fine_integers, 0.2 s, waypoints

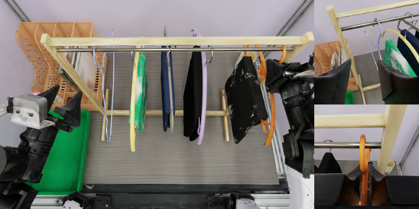R 389 -308 507, 100 6 1, 6 -100 -5, 12. L 287 217 539, 97 -25 6, -24 -97 -10, 49. Camera 85 3 970, 37 0 -93, 0 -100 0
38927,-30754,50697,-21596,-60,-21751,1189,28680,21676,53921,20498,-3630,22068,4889

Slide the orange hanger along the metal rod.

38708,-30541,51650,-21373,-86,-22121,1052,28691,21666,53935,20486,-3626,22074,4989
